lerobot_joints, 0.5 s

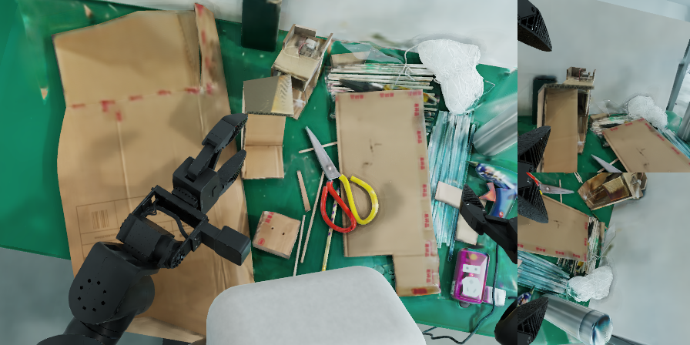R joints 19 -7 -27 -153 18 71 61, 371 -328 240, 76 24 -60, 29 -96 -3, 92. L joints 26 26 -12 -138 -64 3 -31, 410 83 249, 80 -49 -34, -38 1 -92, 92. Camera 148 39 1146, 21 2 -98, 10 -100 0
{"right_j1.pos": 19.0, "right_j2.pos": -7.2, "right_j3.pos": -27.0, "right_j4.pos": -152.7, "right_j5.pos": 18.2, "right_j6.pos": 71.1, "right_j7.pos": 61.0, "right_grip.pos": 100, "left_j1.pos": 25.7, "left_j2.pos": 26.1, "left_j3.pos": -11.8, "left_j4.pos": -138.0, "left_j5.pos": -64.0, "left_j6.pos": 3.0, "left_j7.pos": -31.1, "left_grip.pos": 100}

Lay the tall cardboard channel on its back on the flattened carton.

{"right_j1.pos": 19.0, "right_j2.pos": -7.2, "right_j3.pos": -27.0, "right_j4.pos": -152.7, "right_j5.pos": 18.2, "right_j6.pos": 71.1, "right_j7.pos": 61.0, "right_grip.pos": 100, "left_j1.pos": 20.3, "left_j2.pos": 24.1, "left_j3.pos": -15.0, "left_j4.pos": -133.3, "left_j5.pos": -65.3, "left_j6.pos": 2.8, "left_j7.pos": -31.5, "left_grip.pos": 52}
